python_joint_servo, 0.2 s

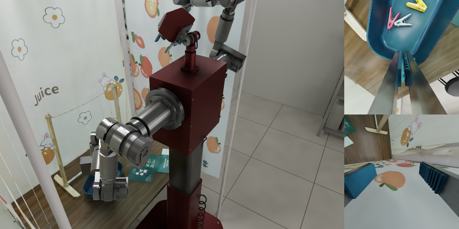R joints -74 -103 -104 119 -156 -48 66, 385 -357 633, 57 2 -82, 82 -3 57, 74. L joints -97 -87 138 -99 -4 98 -7, 349 242 124, 10 0 -100, -67 -74 -7, 4. Camera -437 756 1142, 46 -68 -58, -83 -56 0
right.servo_j([-1.285, -1.796, -1.811, 2.079, -2.730, -0.842, 1.152])
right.gripper.move(0.074)
left.servo_j([-1.700, -1.511, 2.411, -1.728, -0.063, 1.709, -0.115])
left.gripper.move(0.004)

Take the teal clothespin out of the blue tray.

left.servo_j([-1.698, -1.497, 2.410, -1.750, -0.080, 1.746, 0.022])
left.gripper.move(0.000)
